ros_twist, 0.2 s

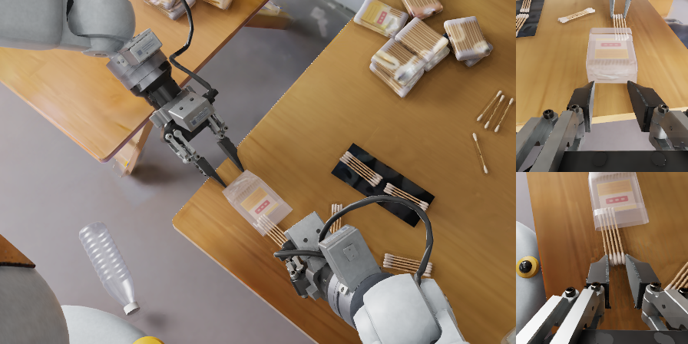R 374 -117 17, 17 59 -79, 96 -27 0, 19. L 407 27 8, -9 -87 -49, -99 10 0, 37. Camera 126 -257 974, 30 24 -92, 63 -77 0

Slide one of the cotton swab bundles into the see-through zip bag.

right_twist: {linear: {x: -0.004, y: 0.057, z: -0.004}, angular: {x: -0.01, y: 0.00, z: -0.01}}
right_gripper: {position: 0.014}
left_twist: {linear: {x: 0.000, y: 0.000, z: 0.000}, angular: {x: 0.00, y: 0.00, z: 0.00}}
left_gripper: {position: 0.036}
